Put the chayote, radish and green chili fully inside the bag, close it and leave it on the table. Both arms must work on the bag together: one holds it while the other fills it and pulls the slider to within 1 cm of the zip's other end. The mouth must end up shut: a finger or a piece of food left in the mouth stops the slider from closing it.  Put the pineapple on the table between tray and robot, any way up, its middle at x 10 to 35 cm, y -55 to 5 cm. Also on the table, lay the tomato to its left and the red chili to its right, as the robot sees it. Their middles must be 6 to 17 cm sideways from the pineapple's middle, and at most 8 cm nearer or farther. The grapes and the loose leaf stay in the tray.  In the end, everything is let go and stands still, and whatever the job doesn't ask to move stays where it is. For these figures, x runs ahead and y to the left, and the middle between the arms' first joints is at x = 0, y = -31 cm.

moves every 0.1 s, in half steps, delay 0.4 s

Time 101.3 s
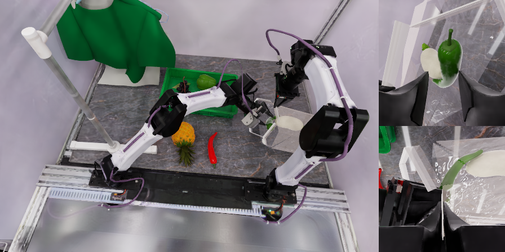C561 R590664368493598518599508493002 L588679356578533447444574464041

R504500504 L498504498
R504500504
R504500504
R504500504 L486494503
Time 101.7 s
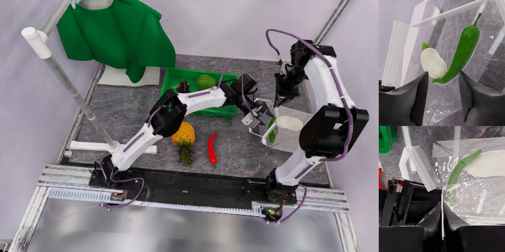C561 R590664368493598518599508493002 L588679356578533447444574464041

R504500504 L475486508
L451470516
L428448526
R504500502 L410414533500498500500
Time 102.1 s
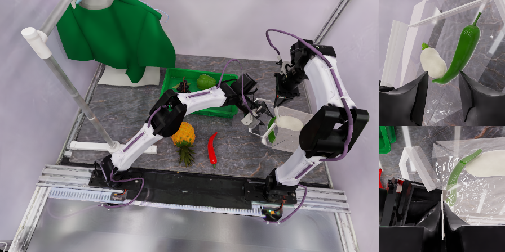C561 R590664368493598518599508493002 L588679356578533447444575465041

R508502499 L400396536500498500500
R504502500 L404372525506498500500
L404360507510500501500
L411384515510492505540
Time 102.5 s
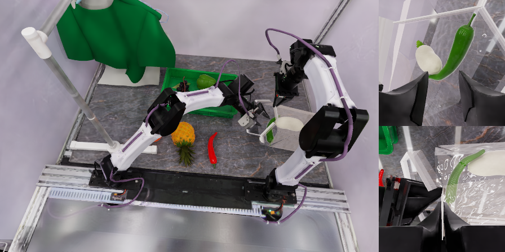C561 R589663369493598519599508492002 L582681357577536447441572464042

R498502498 L417412538509480507540
R498502498 L429470588505458510530
R498502498 L438518627501442510500
L438536653497428510500
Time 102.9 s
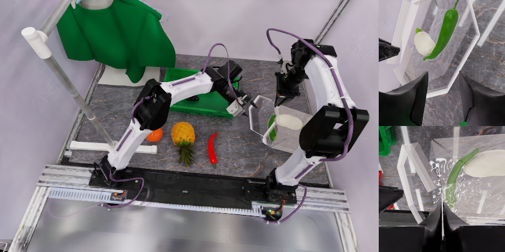C561 R590663369494598519599507492001 L568670363576542450438568462048

L439526667500422506500
L423490666506420504500
L408464664510418503500
L401450648512426501500
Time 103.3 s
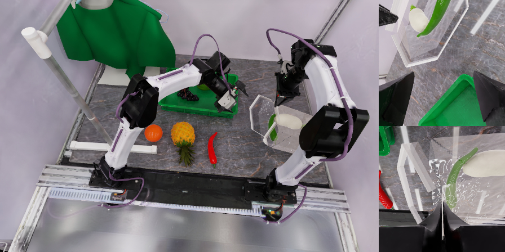C561 R590663369494598519599507493001 L556671373578550463438560450084

L404440638514432499500
L421454620516446495500
L436476607514458495500
L453496592513470493500
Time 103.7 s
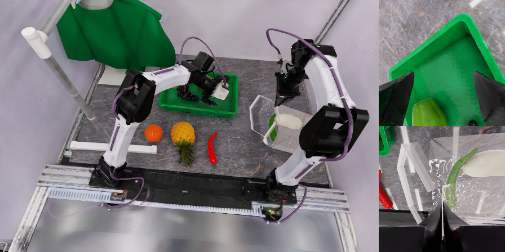C561 R590663369494598519599507493001 L541684394579560490454549426084

L466510585513478493500
L481516570511484491500
L490520557510488493500
L499502542511492491500
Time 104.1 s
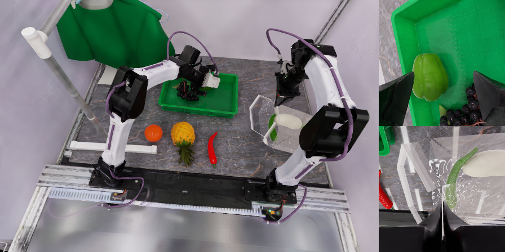C561 R590663369494598519599507493002 L527685409576564511471548417084

L507480536513496489500
L508470531513496489500
L508472529513496489500
L508472527511496489500
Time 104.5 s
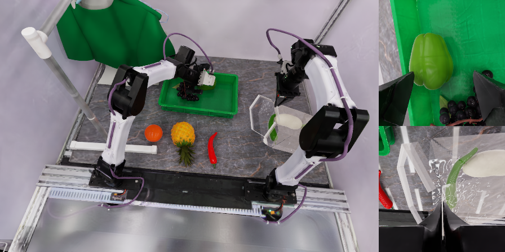C561 R590663369494598519599507493002 L522691415574566516476547415084

L508472527511496489500
L506474526511496491500
L506478520510498493500
L505482514508500493500
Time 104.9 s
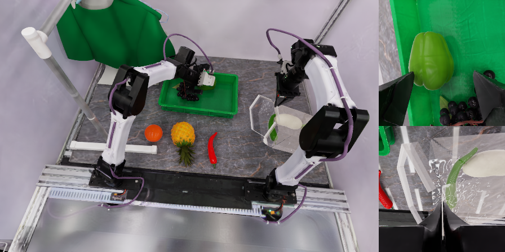C561 R590663369494598519599507493002 L522691416574565517477548416084

L504488506
L502492502
L502496498
L500498496
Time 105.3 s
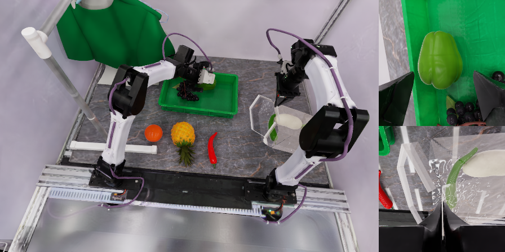C561 R590663369494598519599507493002 L523689419575562521480552417084

L500498494
L500500494
L500500494
L500498496
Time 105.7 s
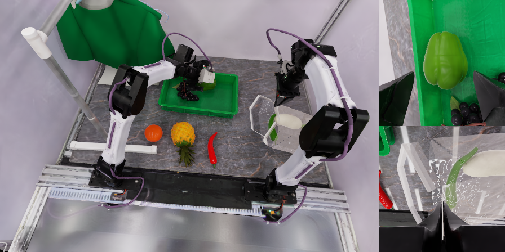C561 R590663369494598519599507493002 L523688420576561522481554418084

L502496496
L502496498
L502496498
L500496498
L500496498
L500496498
hold
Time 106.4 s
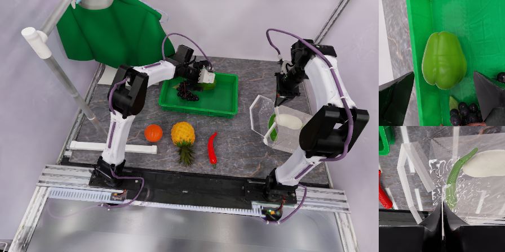C561 R590664369494598519599507493002 L523689420576561522480554418084

hold
L502504504
L507514508
L509524513
L513534519
L518540523
L520542525
L522538524
L522530526
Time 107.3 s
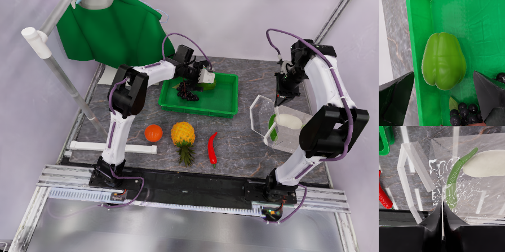C561 R590664369494598519599507493002 L523689420576561521480553418084

L524524528
L526526528
L526528524
L526530522
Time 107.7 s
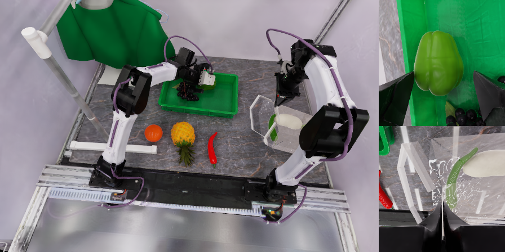C561 R590664369494598519599507493002 L524694421576562520480551417084

L521524516
L519518515
L517512513
L519510511
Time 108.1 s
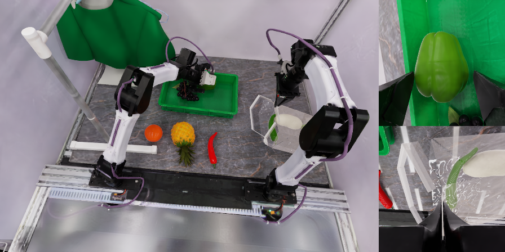C561 R590664369494598519599507493002 L526697423576562520480552417084

L519510513
L519510511
L513512511
L506510506
L506504502
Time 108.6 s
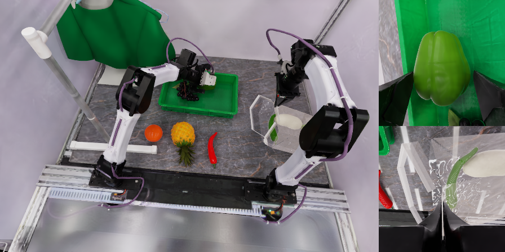C561 R590664369494598519599507493002 L526698424576562520480552417084

L504496502
L504494500
hold
hold
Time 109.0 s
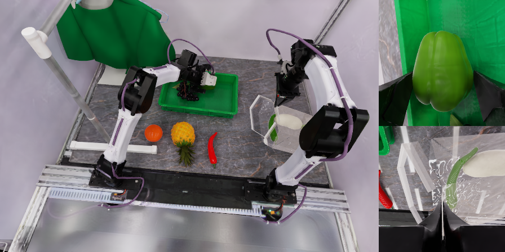C561 R590664369494598519599507493002 L527700426576561521480553417084

hold
hold
L496500502
hold
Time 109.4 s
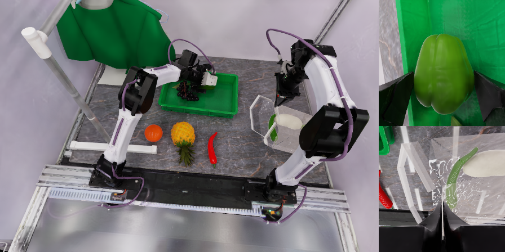C561 R590664369494598519599507493002 L528699426577560521480553418084

hold
L498500500500498502460
L498500500500500502460
L498500500498500502460
L498498500498500502460
L498500498498500500460
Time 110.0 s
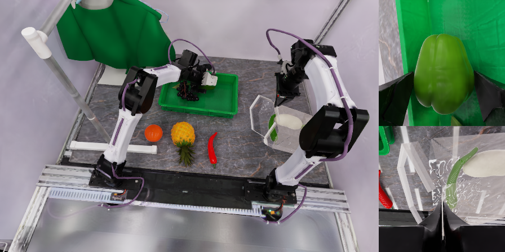C561 R590664369494598519599507493002 L528699426577561521481554418081

L498502498
L498506496
L498506496
L498488494
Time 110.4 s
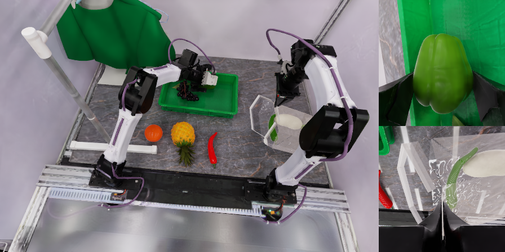C561 R590664369494598519599507493002 L528699426576561522481554418078

L495472492
L495442488
L497408486
L509386459498504496490
L523366436498508494490
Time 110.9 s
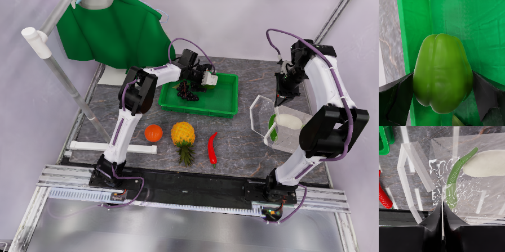C561 R590664369494598519599507493002 L528699426576561521480553417078

L549352404499510490490
L569356378499510486490
L577372358497510486490
L575392350493506487490
